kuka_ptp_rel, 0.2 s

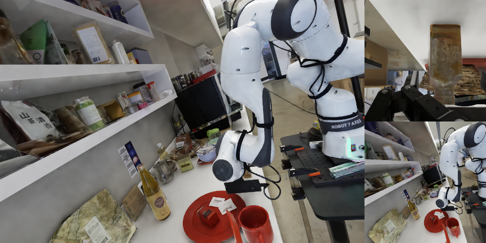R joints 61 38 -32 -134 -37 125 154, 395 -5 69, -3 -87 -50, 100 -3 0, 81. Camera 250 782 531, 40 -89 -19, -87 -31 -37

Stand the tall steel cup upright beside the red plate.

PTP_REL {A1 3.19, A2 -5.44, A3 -2.57, A4 -0.87, A5 -0.16, A6 -4.38, A7 -2.02}
GRIP(79.8)
